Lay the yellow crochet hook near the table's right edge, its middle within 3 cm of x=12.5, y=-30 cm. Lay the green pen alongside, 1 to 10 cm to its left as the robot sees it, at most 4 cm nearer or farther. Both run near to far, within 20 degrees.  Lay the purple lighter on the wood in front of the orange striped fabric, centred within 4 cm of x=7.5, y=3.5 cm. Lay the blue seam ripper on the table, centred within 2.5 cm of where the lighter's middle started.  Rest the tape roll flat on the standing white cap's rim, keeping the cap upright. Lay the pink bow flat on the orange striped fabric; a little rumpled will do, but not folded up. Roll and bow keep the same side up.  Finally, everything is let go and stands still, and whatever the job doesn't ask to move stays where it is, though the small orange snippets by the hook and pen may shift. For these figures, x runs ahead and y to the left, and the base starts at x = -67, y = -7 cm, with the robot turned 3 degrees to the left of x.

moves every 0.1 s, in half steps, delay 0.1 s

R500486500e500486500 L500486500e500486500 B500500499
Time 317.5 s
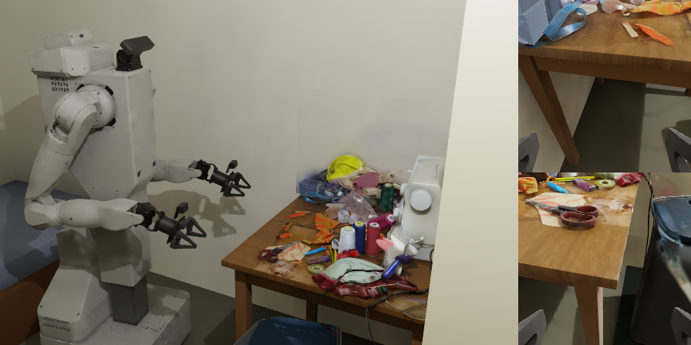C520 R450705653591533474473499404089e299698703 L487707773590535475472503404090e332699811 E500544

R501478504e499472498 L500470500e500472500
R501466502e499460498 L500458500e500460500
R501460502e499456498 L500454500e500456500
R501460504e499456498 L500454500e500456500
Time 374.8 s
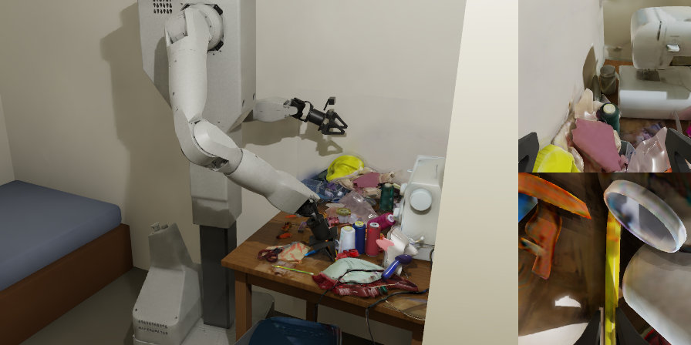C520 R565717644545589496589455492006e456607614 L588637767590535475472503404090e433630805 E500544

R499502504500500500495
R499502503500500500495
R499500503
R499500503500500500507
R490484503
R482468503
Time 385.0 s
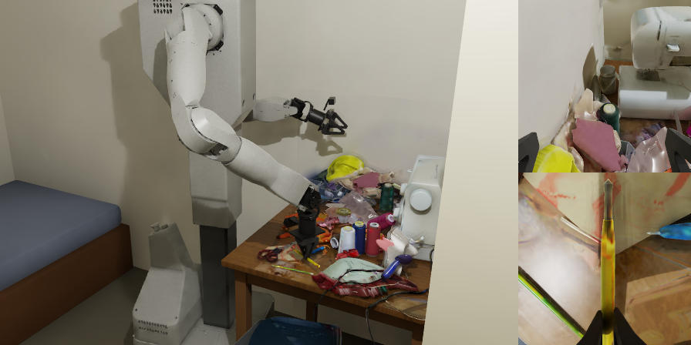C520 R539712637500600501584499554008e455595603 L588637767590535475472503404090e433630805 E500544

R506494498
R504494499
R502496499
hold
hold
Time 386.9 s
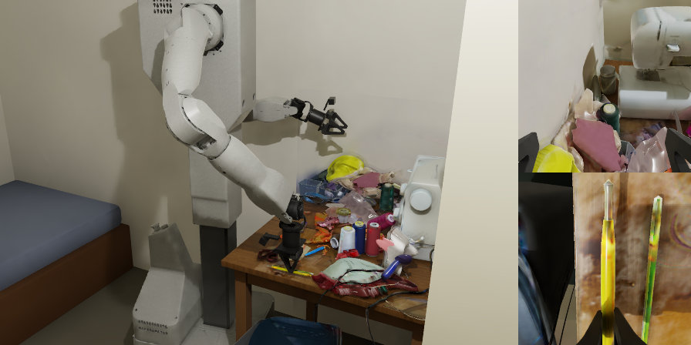C520 R525716622501600501542499591008e449587597 L588637767590535475472503404090e433630805 E500544

R496510501
R496506499501500502514
R496502499501500502513
R496502499500500500508
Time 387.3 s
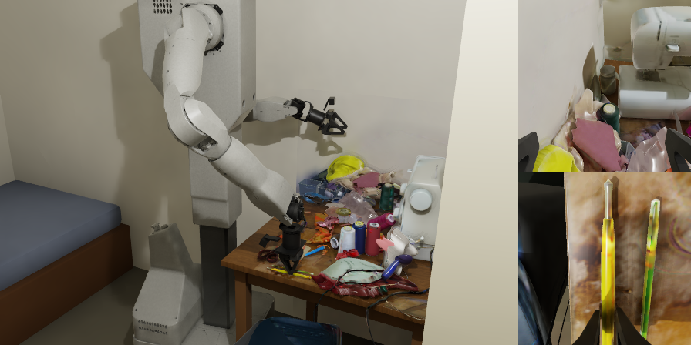C520 R525717622500600501542499591019e450588597 L588637767590535475472503404090e433630805 E500544

hold
R496500501
R496500501
hold
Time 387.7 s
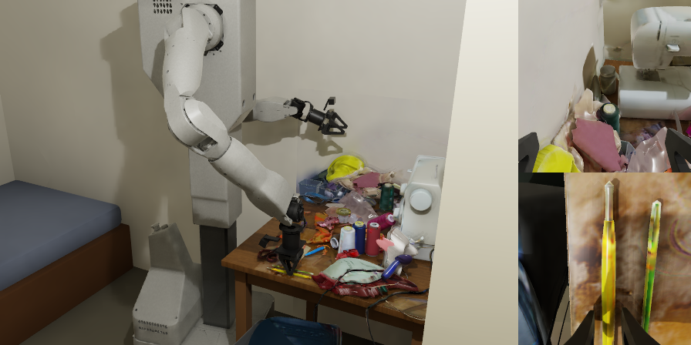C520 R525718622500600501542499591019e449588597 L588637767590535475472503404090e433630805 E500544

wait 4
R499480498
R499462498
R506446505500504500500
R513438507500510500500
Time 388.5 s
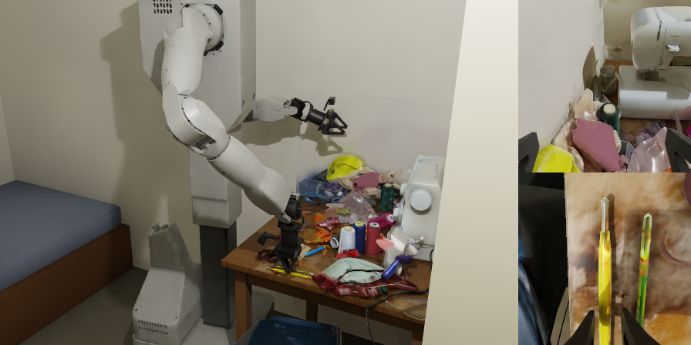C520 R523714624499600501543500590019e448586596 L588637767590535475472503404090e433630805 E500544

R524454516499530498520
R526474523499550498520
R522492531502556499512
R515502543503554501500
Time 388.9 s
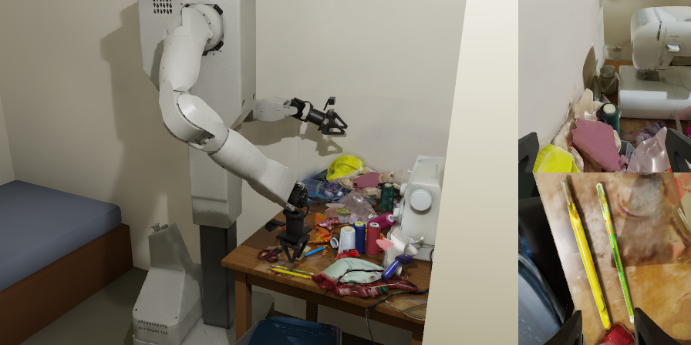C520 R530706626501600500568499573038e448586596 L588637767590535475472503404090e433630805 E500544

R514504546501554502500
R520502546500554500500
R525498547502554499500e502538527
R525498547502554499500e500538527
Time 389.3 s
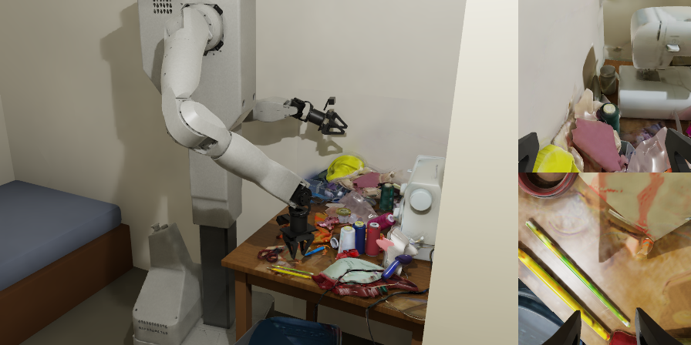C520 R534706633501600500592499540038e449591600 L588637767590535475472503404090e433630805 E500544

R515504550503554501500
R509508550503554503500
R515504548503554501500
R522500545502554499500
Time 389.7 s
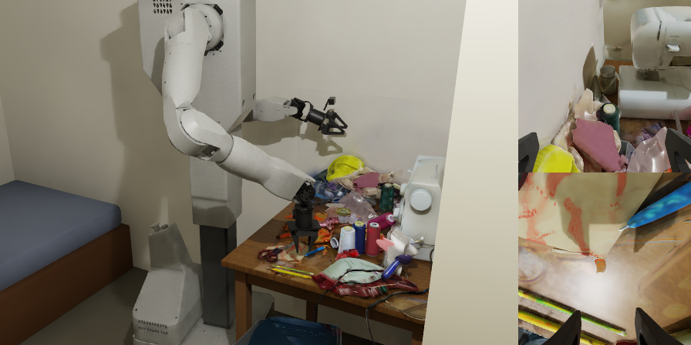C520 R538707641501600500600499501038e450598605 L588637767590535475472503404090e433630805 E500544

R524500545502556499500
R523500547502556499500
R517504547503554501500
R515504550503554501500
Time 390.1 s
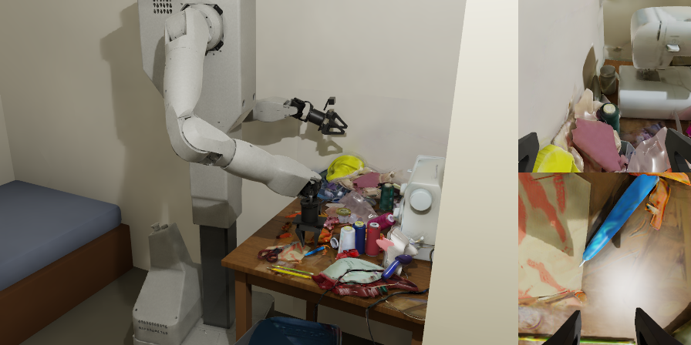C520 R543706648502600500592498461038e450606612 L588637767590535475472503404090e433630805 E500544

R519504547503556501500e492558561
R517504549503556501500e441628663
R512510553503552501500
R501516558506562505500e433666820
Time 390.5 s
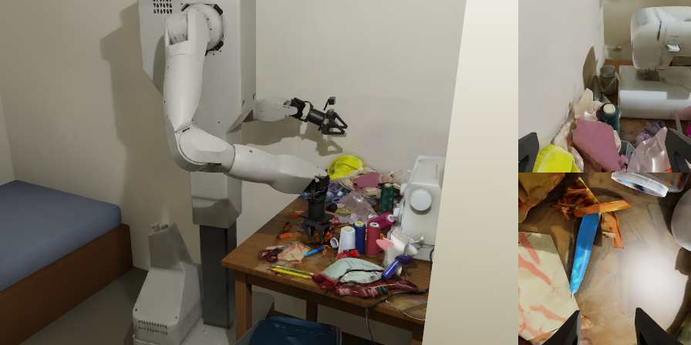C520 R551704652505600498577495437038e448617625 L588637767590535475472503404090e433630805 E500544

R492522557506570506500e447650843
R486526548505578509500e465632860
R475536533505572509500e472608837
R462550520504566513500e480588816
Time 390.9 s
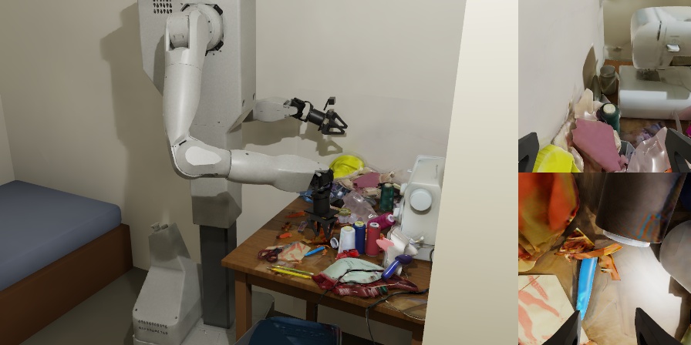C520 R557703658508600499570493429038e446629645 L588637767590535475472503404090e433630805 E500544

R450554513505558515500e482568774
R439556513505550517500e482552734
R435554514507542517500e482538694
R440548516507532515500e485526653
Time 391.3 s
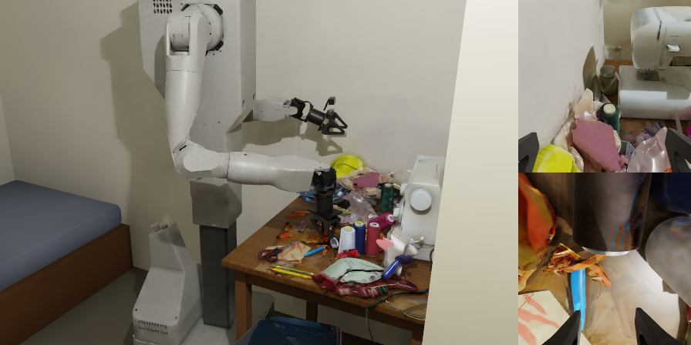C520 R557705657507600497558494419038e445636665 L588637767590535475472503404090e433630805 E500544

R449538518506522513500e488514610
R465526521507512508500e492506568
R487510525505504503500
R500500513
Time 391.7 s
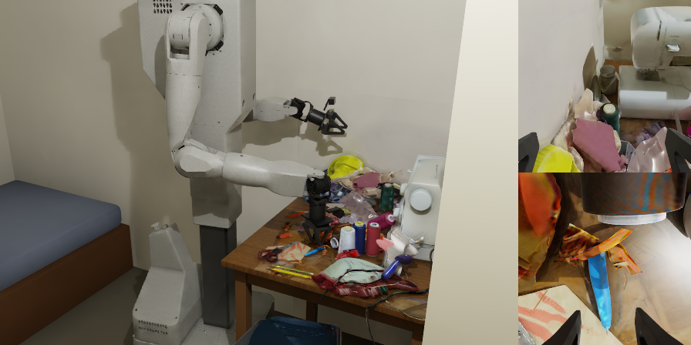C520 R549711661500600500550500413038e444638679 L588637767590535475472503404090e433630805 E500544

R503494495
R505494494
R503494497
R503496497
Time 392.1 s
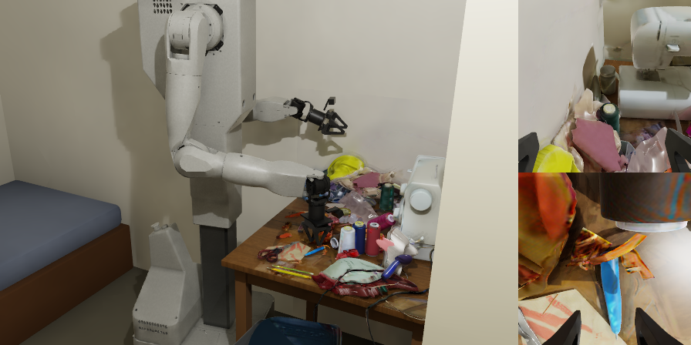C520 R549711660501600500550500413038e443639680 L588637767590535475472503404090e433630805 E500544

R502496499
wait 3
R501506497500486500500
R503512495500474500500
R502524493500478500500e512500519
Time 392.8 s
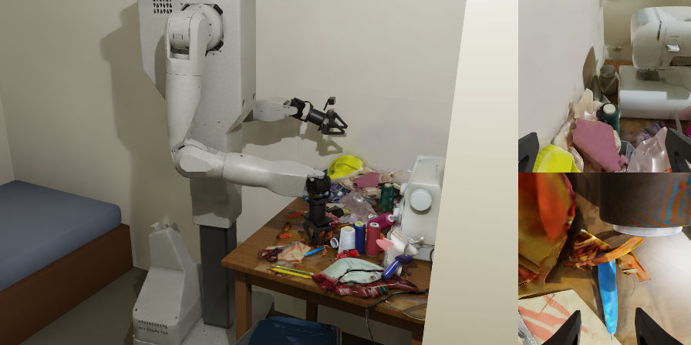C520 R550711660502600500557499418038e444639680 L588637767590535475472503404090e433630805 E500544

R498536492501490502500e517500541
R499528511
R499520530
R500514515
